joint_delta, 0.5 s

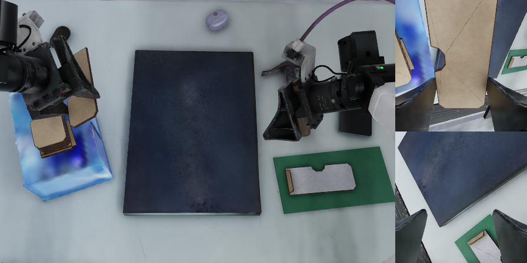R joints 6 100 75 -47 -51 -26, 330 -148 144, 12 79 -60, 69 -50 -52, 83. L joints -3 89 90 -65 18 -28, 329 223 235, 40 -33 -85, 27 -85 46, 62. Camera -4 2 880, 39 1 -92, 2 -100 0

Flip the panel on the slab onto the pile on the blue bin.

R519456464382641212501 L500516493443266559488
